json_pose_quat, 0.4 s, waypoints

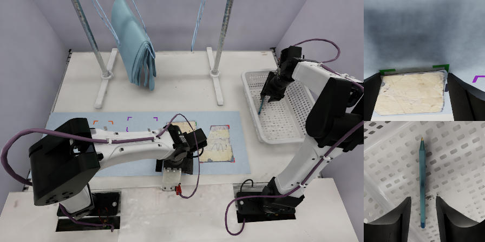R 425 -394 50, 33 -16 -93, -42 -91 1, 30. L 180 12 20, 3 1 -100, 6 100 1, 78. Camera -10 7 692, 44 -3 -90, -1 -100 3
{"right": {"position": [0.425, -0.394, 0.050], "rotation": [0.043, 0.960, -0.210, 0.180], "gripper": 0.030}, "left": {"position": [0.180, 0.012, 0.020], "rotation": [0.015, 0.028, 0.999, 0.007], "gripper": 0.078}}

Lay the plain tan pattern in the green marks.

{"left": {"position": [0.181, 0.011, 0.020], "rotation": [0.016, 0.028, 0.999, 0.005], "gripper": 0.043}}
